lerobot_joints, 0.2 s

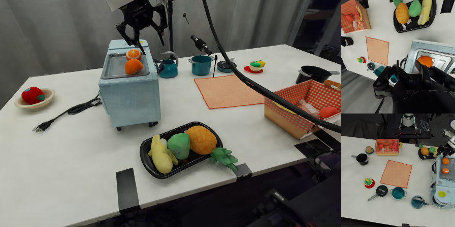R joints 20 33 8 -81 -22 106 40, 648 228 275, 3 -32 -95, 10 95 -31, 61. Camera 139 386 437, 72 -30 -63, -40 -91 -3
{"j1.pos": 19.6, "j2.pos": 32.6, "j3.pos": 7.6, "j4.pos": -81.2, "j5.pos": -22.4, "j6.pos": 106.1, "j7.pos": 39.7, "grip.pos": 69}

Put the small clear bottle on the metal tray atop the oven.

{"j1.pos": 14.1, "j2.pos": 16.7, "j3.pos": 6.1, "j4.pos": -107.9, "j5.pos": -22.2, "j6.pos": 119.2, "j7.pos": 40.6, "grip.pos": 69}
